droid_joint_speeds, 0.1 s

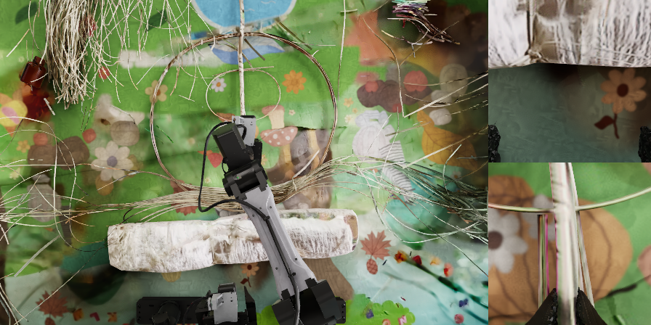R joints 26 136 107 -39 11 25, 503 -5 19, 41 -2 -91, -4 -100 1, 12. L joints -78 71 47 -64 -20 -84, 95 36 95, 34 5 -94, 10 -99 -1, 94. Camera 447 -6 722, -1 0 -100, 0 -100 0

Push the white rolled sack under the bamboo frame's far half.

[0.01, -0.06, 0.16, -0.23, 0.00, 0.00, 1.00, 0.00, 0.00, 0.00, 0.00, 0.00, 0.00, 0.00]
